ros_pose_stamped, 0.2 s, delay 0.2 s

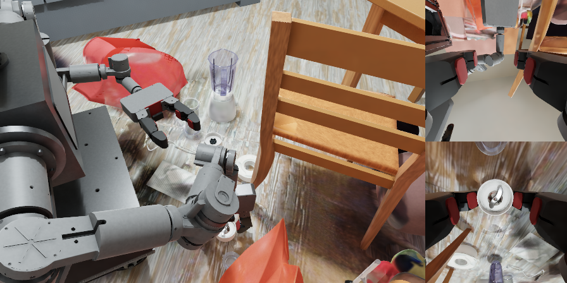R 453 -196 31, -1 1 -100, -95 31 1, 63. L 380 21 405, 22 -97 12, 97 23 5, 106. Camera 190 -667 1179, 27 60 -76, 91 -41 0
right_pose: {position: {x: 0.4528, y: -0.1959, z: 0.0311}, orientation: {x: -0.588, y: 0.809, z: 0.008, w: 0.001}}
right_gripper: {position: 0.0633}
left_pose: {position: {x: 0.3799, y: 0.0214, z: 0.4050}, orientation: {x: 0.427, y: 0.510, z: -0.449, w: 0.597}}
left_gripper: {position: 0.1060}

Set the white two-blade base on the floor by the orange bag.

right_pose: {position: {x: 0.4526, y: -0.1966, z: 0.0529}, orientation: {x: -0.590, y: 0.808, z: 0.006, w: 0.000}}
right_gripper: {position: 0.1057}
left_pose: {position: {x: 0.3826, y: 0.0217, z: 0.4057}, orientation: {x: 0.426, y: 0.510, z: -0.450, w: 0.596}}
left_gripper: {position: 0.1057}
